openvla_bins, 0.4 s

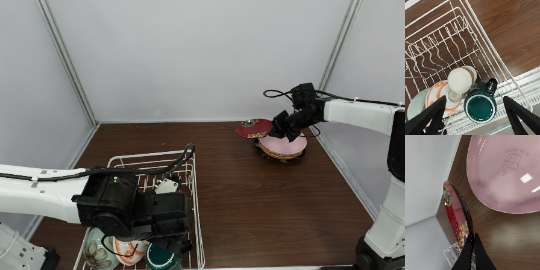R 263 -8 796, -40 29 87, 56 83 -2, 5. L -96 216 507, 13 40 91, 92 30 -26, 92. Camera 657, -1 -77 -63

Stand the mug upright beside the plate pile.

167 134 142 134 133 149 0 127 145 120 100 115 107 255
